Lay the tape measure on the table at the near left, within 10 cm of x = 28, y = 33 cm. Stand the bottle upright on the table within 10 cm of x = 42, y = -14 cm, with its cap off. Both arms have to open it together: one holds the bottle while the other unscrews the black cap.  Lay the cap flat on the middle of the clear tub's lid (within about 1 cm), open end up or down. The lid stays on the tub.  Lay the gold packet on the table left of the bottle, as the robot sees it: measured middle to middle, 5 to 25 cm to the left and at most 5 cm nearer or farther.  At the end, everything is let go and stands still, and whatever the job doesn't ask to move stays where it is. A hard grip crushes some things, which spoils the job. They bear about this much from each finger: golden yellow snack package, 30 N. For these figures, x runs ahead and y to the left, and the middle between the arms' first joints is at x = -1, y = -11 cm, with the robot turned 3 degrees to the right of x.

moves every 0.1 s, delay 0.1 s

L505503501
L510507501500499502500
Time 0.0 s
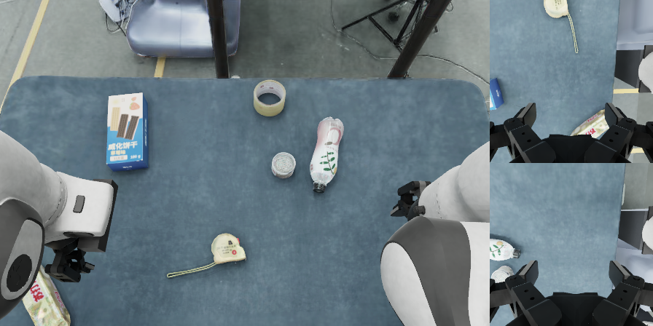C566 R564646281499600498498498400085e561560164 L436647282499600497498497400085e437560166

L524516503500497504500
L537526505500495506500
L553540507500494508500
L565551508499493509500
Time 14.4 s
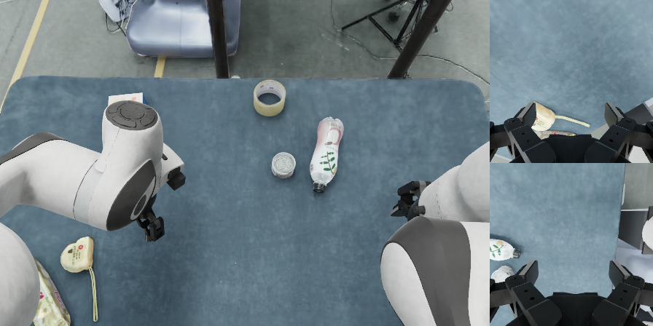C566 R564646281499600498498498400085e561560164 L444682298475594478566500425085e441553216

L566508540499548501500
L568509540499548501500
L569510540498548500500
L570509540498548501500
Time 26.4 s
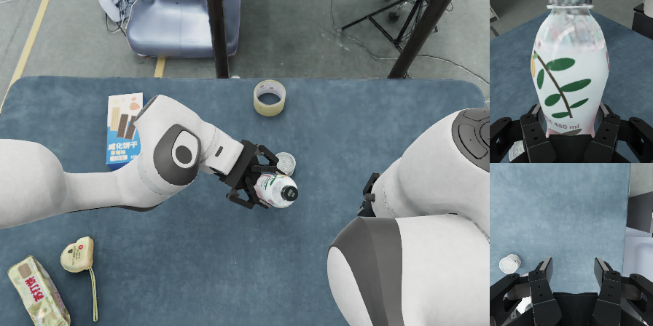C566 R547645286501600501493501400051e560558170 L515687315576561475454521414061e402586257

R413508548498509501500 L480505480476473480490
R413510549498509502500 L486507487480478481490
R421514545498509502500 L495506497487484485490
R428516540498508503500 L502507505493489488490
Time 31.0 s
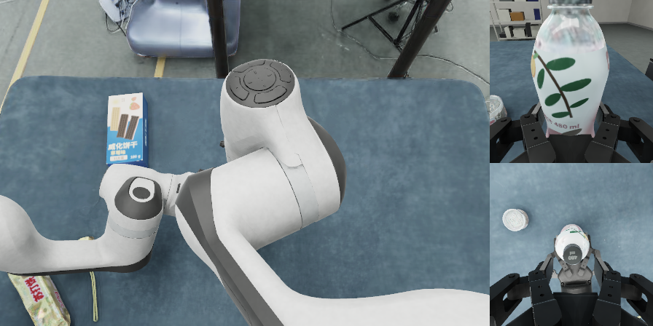C566 R505656306500600499477499403051e553552205 L507696306593534488487500401061e379606252

R502513502
R501513503
R501514503
R500515504
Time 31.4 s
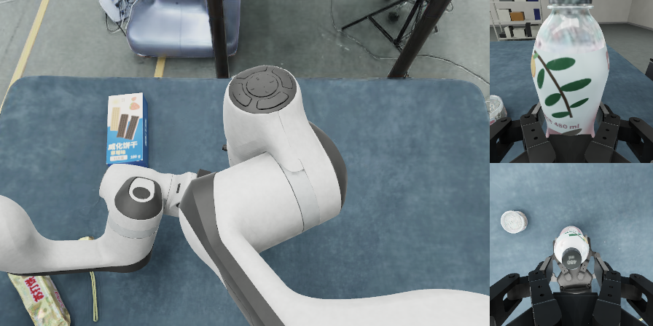C566 R505658305501600499477499403051e553552205 L507696306593534488487500401061e379606252

R499514504
R499515504
R498516505
R498516505
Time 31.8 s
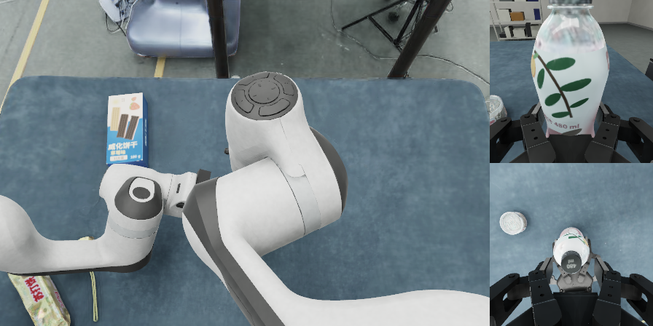C566 R506659305501600500477500403051e553552205 L507696306593534488487500401061e379606252

R497517505 L501501500
R497517505 L501503500
R497516505 L501503500
R497517505 L501505500
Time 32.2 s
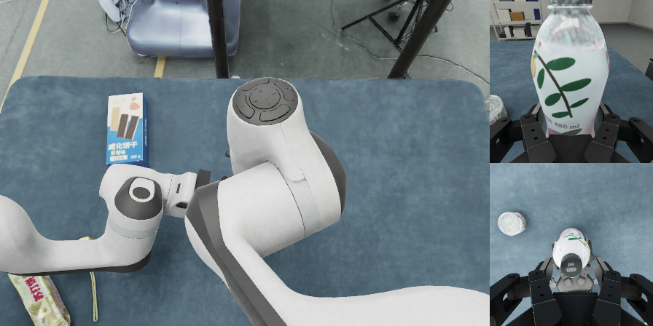C566 R506662305501600500477500403051e553552206 L507696306593534488487500401061e379606252

R496517505 L501507500
R496516505 L501507500
R496514505 L501509501
R496511505 L502510501
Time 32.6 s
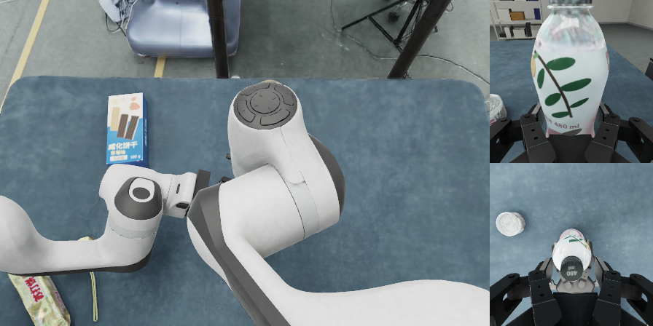C566 R506664305501600500478500403051e553553207 L506696306593535488487500401061e379606252

R496510505 L502511501
R496509505 L503512501
R497508504 L504512502
R497506502 L504513502
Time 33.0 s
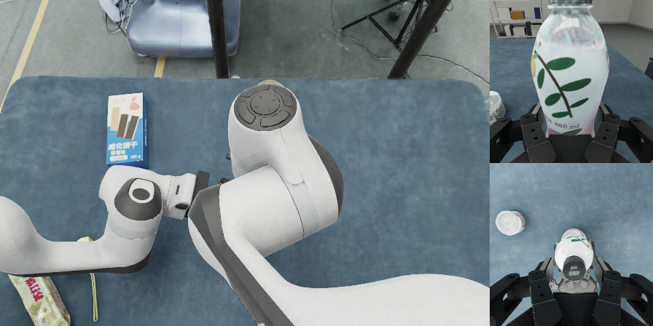C566 R506665306500600500478500402051e553553208 L506697305593535488487499401061e379606252

R498503501 L504515502
L503517502
R499498500 L503517502
R499497500 L503517502
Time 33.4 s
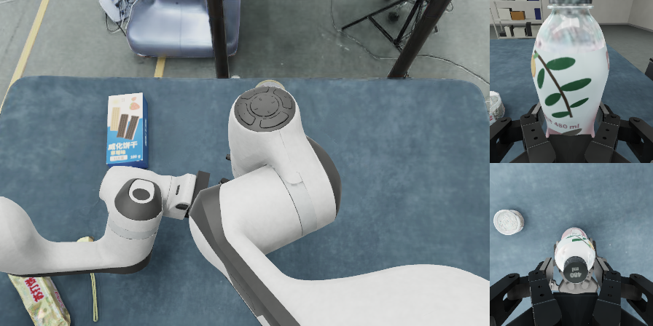C566 R506667306500600500478500403051e553553210 L506698305593534488487499401061e379607252

R499497500 L503517502
R499497500 L503517502
R500500500 L500500500500500500490
hold
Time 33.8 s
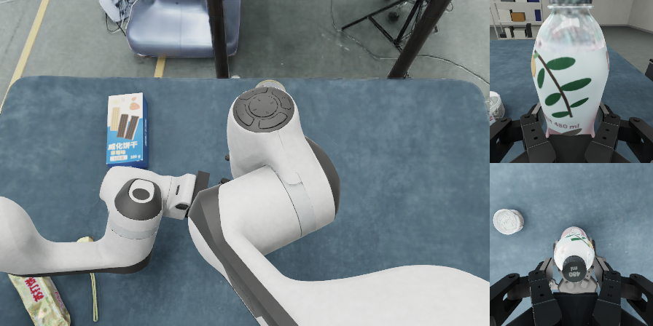C566 R505667306500600500478500403051e553553210 L506698306594533488487498401061e378607252

hold
hold
R499498499500500500460
R499497499500500500460
R499497499500500500460
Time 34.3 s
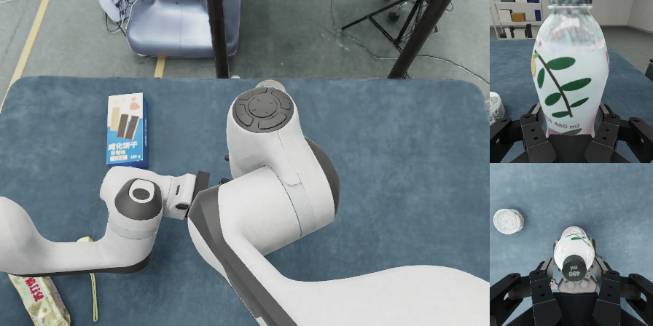C566 R505667306500600500478500403041e553553210 L506698306594533488487498401061e378608252

R499497499500500500466
R499497500500500500472
R499497500500500500472
R499497500500493500472
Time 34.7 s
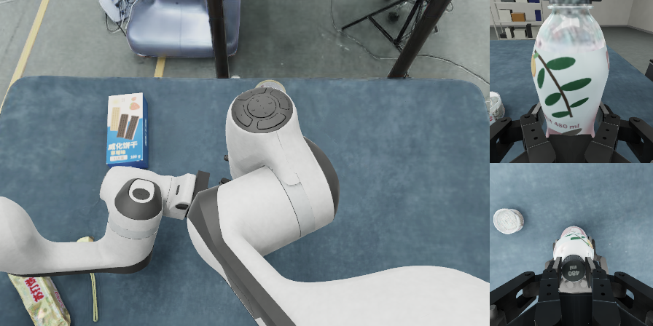C566 R505667306500600500478500402028e553553210 L506698306594533488488498401061e378608252

R499497500500486500490
R499496500500467500490
R499496500500451500490
R499496500500437500490
R499496499499429500490
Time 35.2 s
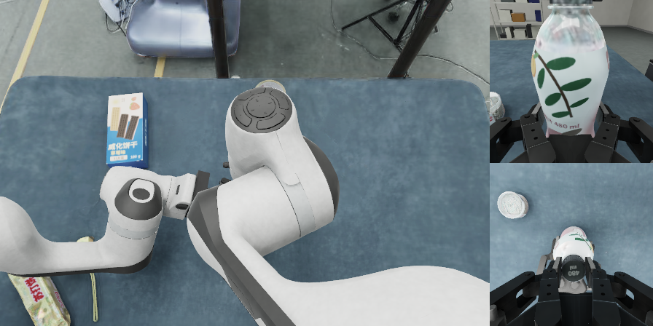C566 R505667306500600500510500401028e553553210 L506698306594533488487498401061e378607252

R499495499499425500490
R499494499499425500490
R499495498499444500490
R499494498499443500490
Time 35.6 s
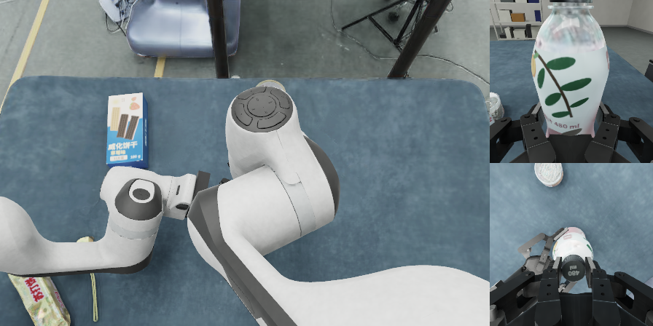C566 R505667307500600501574500433028e553553210 L507697305594533487487498401061e378607252

R500494498499438499490
R501495497499429499490
R501495497499424499490
R502496497499426499490
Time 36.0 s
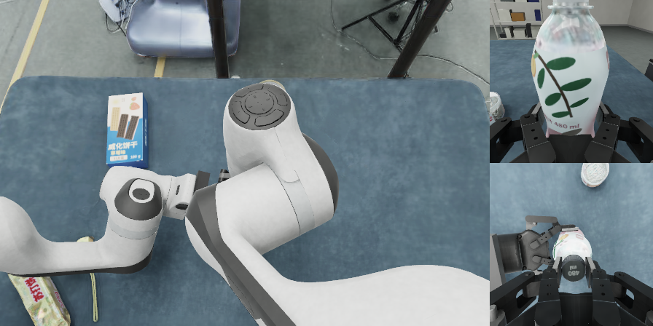C566 R504666307500600501600500491028e553553210 L506697305593533488487499401061e378607252

R503497497499445499490
R503497496499444499490
R503497497499447499490
R504497497499446499490
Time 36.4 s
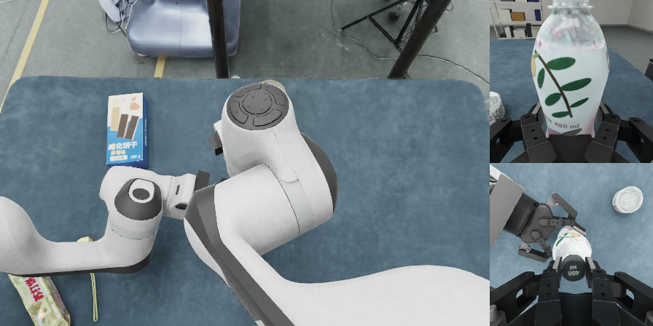C566 R504665307500600501586500552028e553553210 L506698306593534488487499401061e378607252

R504497497499460499490
R504497497499472499490
R505495497499484500490
R505492497499491500490
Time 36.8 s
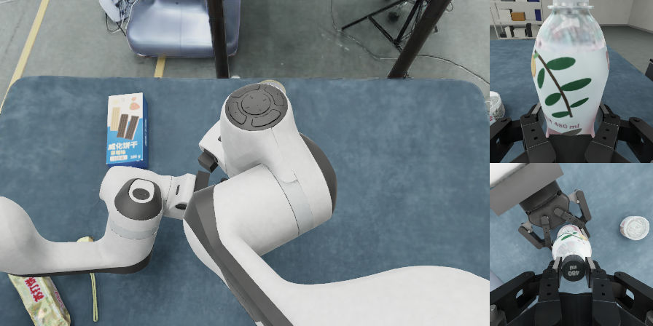C566 R503665307500600501560499580028e554553210 L506698306593534488488498401061e378607252

R505484497499495500490
R505477497499496500490
R505472497499497500490
R505471497499497500490
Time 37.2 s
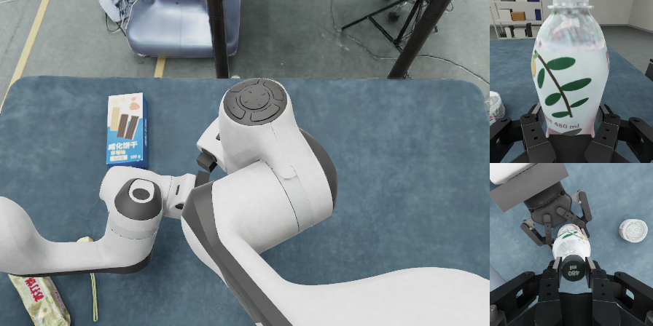C566 R504662307500600501557499582028e554553209 L506698306593534488488498401061e378607252

R504477496499497500490
R503484495499497501490
R503491494499497501490
R503496493498497501490
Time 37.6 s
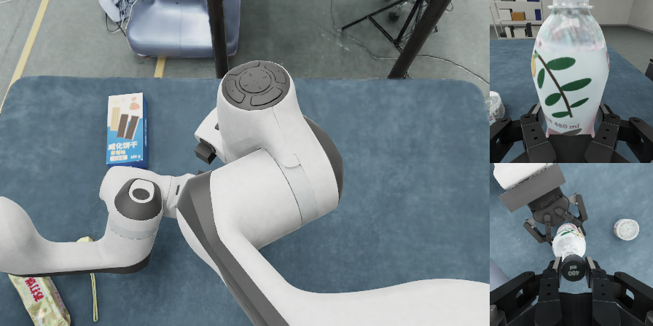C566 R504656308501600501556498583028e554552206 L506698306593534488488498401061e379607252

R503497493498497501490
R503498493498497501490
R502497494498497501490
R502497494
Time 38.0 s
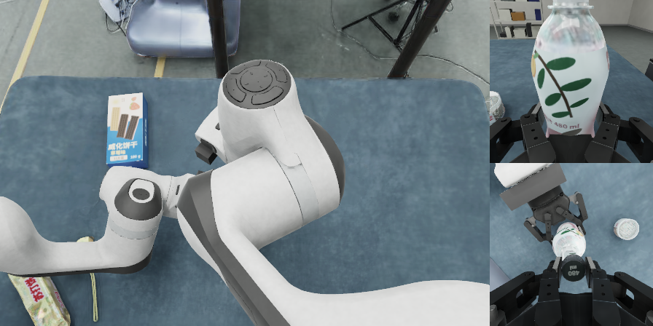C566 R504656308501600501555499583028e555552206 L506698306593534488488498401061e379607252

R500497495
R499498497
R498500497
R499501498
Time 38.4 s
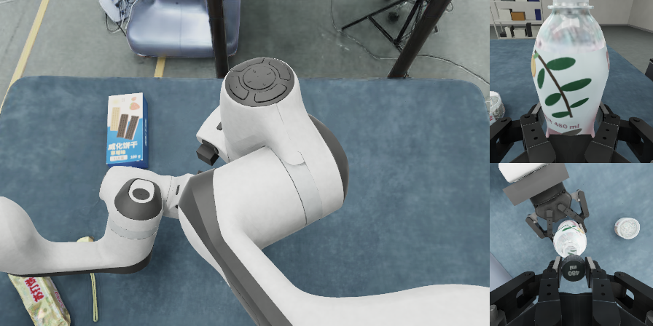C566 R505655307501600500554499584028e555552205 L506698306593534488488498401061e379607252

R499502498
R500502499
R501502499
R501502499
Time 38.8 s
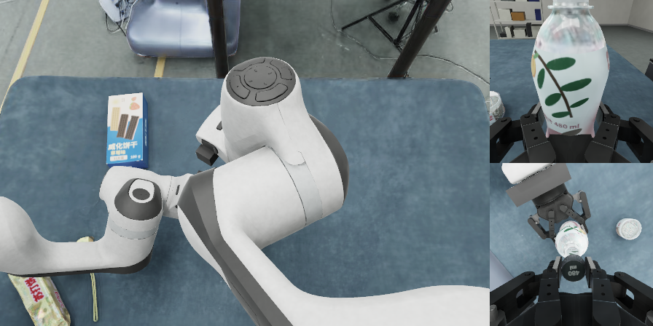C566 R504655306500600500554500584028e555552205 L506698306593534488488498401061e379607252

hold
hold
hold
hold
